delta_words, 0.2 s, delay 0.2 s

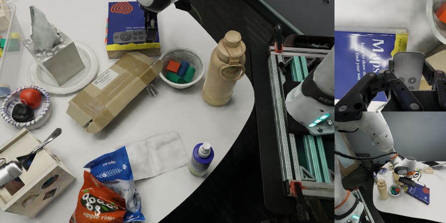R -58 620 602, -13 99 0, 11 1 -99, 48. Camera 727, 0 89 46, 100 0 0

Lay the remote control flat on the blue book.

R left 18 up 9 away 62 tipnear 1 cw 1 close 40
